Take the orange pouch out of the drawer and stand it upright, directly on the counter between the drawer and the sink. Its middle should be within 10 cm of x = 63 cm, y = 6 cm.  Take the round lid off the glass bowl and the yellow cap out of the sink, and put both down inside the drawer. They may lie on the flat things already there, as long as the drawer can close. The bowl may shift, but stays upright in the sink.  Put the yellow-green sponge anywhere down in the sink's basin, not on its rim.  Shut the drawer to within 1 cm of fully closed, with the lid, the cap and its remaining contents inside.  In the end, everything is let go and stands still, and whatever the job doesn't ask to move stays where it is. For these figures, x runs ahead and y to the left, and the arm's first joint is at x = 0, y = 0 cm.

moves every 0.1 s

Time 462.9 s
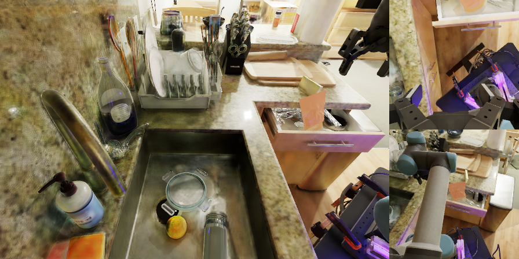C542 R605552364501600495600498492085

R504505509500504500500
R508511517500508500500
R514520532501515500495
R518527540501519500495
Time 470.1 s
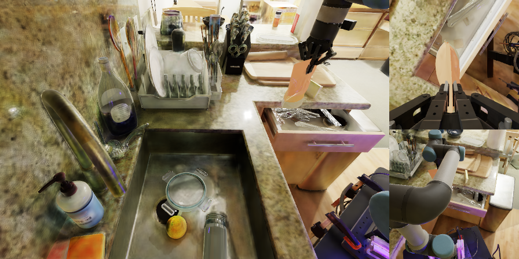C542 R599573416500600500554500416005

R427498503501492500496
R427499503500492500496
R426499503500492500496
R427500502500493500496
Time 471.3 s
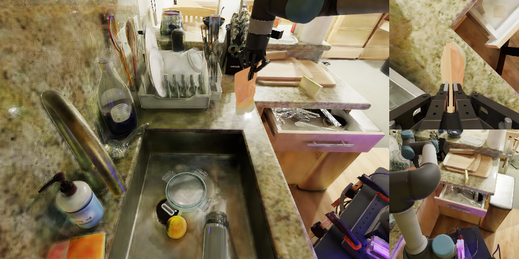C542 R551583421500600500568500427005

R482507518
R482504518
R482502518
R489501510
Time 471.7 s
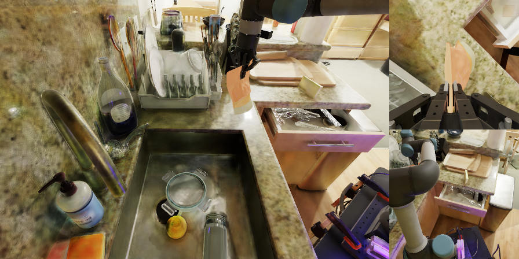C542 R545585426500600500568500427005

R494500504
R498499499
R498498500
R499498500
R499498499
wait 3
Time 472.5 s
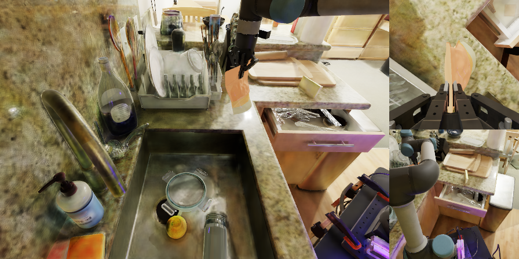C542 R544585427500600499568500427005

hold
R500498500501500500540
R500498500501500500540
R500498500500500500540
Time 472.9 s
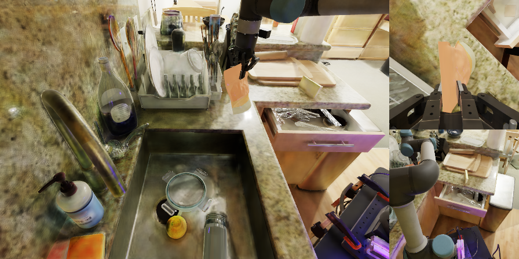C542 R544585427500600500568500426025

R500499500500500500540
R500500500500500500531
R500501501500500500517
R500500500500500500505
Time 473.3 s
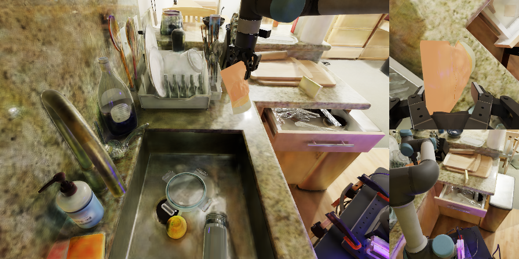C542 R544584427500600500568500426062

hold
hold
hold
hold
R498488502
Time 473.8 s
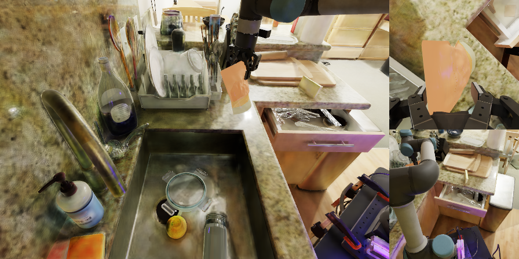C542 R544584427500600500568500426062

R496476504
R491462497500496500500
R487456488500492500500
R482472463500482500500
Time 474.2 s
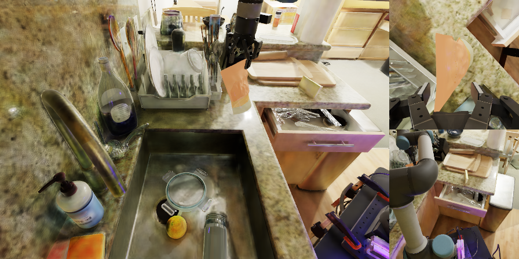C542 R540571425500600500573500431062

R479490444500475500500
R478504429500470500500
R478503429500470500500
R479505429500470500500
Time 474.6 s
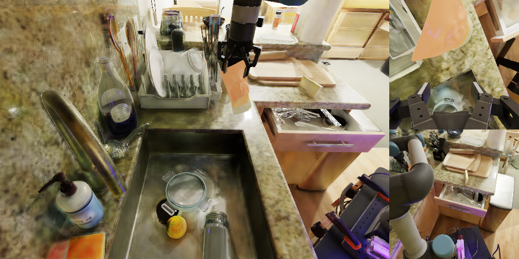C542 R534571404500600500590500456062

R479506430500469500500
R479512431501469501500
R479517432501470501500
R481527435500471501500
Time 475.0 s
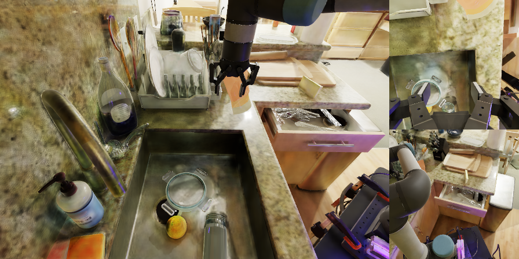C542 R525577375500600500600500498062

R482533439500471500500
R483542443500472500500
R484547446500473500500
R485552450500474500500
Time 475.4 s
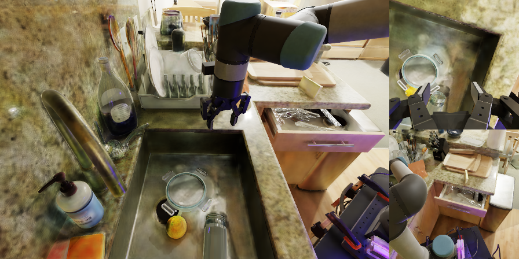C542 R519592355500600500595500532062

R486554451500474500500
R485555451500474500506
R486555451500474500506
R486553453500475500507
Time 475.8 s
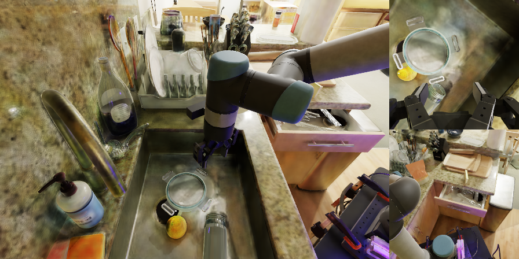C542 R514612337499600500579501561068

R487552454500476499500
R490542463500481499500
R493533471500485499500
R497517485500493500500
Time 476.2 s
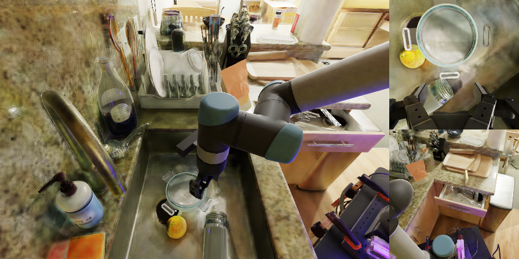C542 R510625325500600500564500577069

R499509493500497500500
R501503499
R501502499
R501502499
R501502500
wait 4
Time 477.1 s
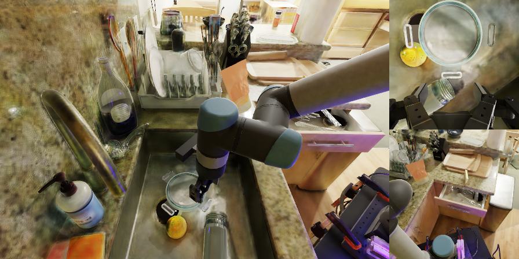C542 R510627324500600500563500578069

R501511500
R501521500500499500500
R502536500
R502543500500498500500
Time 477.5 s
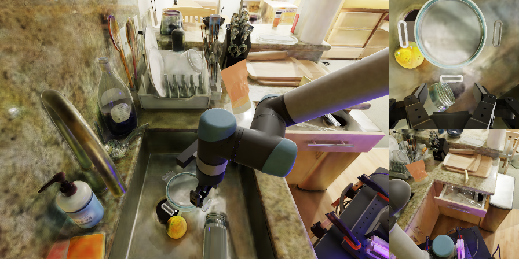C542 R511635323500600500562500578069

R502542500
R501535500
R500527501
R500524501
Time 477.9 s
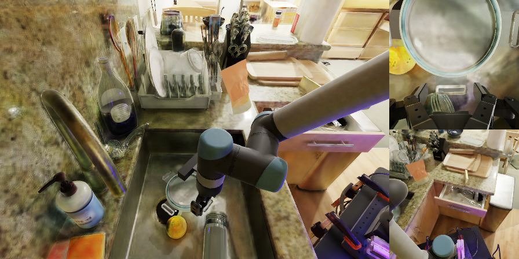C542 R511648323500600500561500579069

R500513501
R500505500
hold
hold
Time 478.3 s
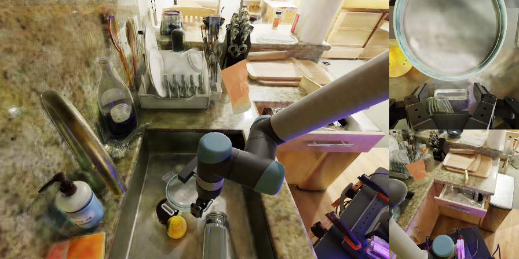C542 R511650323500600500561500579069

R500500500500500500460
R500500500500500500460
R500499500500500500460
R500499501500500500460
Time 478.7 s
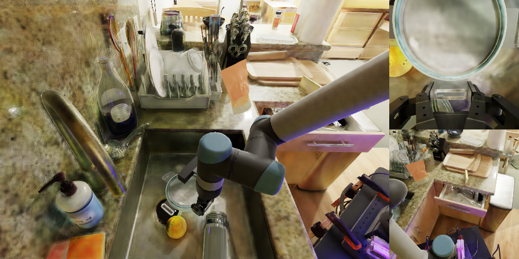C542 R511650323500600500561500579047

R500500500500500500460
R500500500500500500460
R500499500500500500460
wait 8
R500489500
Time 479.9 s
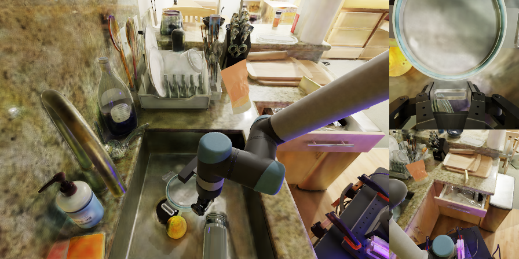C542 R511650323500600500561500579047

R500478500
R499459501
R498449501
R500436502
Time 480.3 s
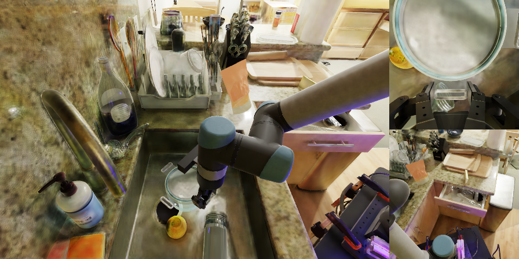C542 R512636323500600500561500579047

R502431502
R517434510499502500490
R531442517499505499490
R550465526499507499490
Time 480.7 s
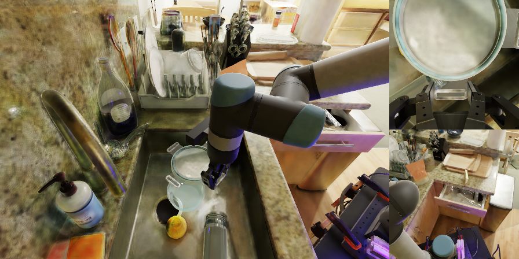C542 R519613327501600499564500577047

R558482529499508499490
R564496532498509499490
R564498532498509498490
R565500532498509498490
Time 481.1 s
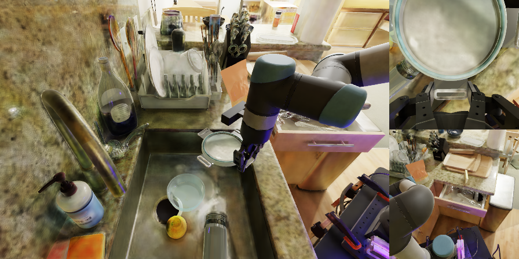C542 R539610338502600497572500570047

R565501531498508498490
R565501531498509499490
R565501531497509498490
R565502532496511498490
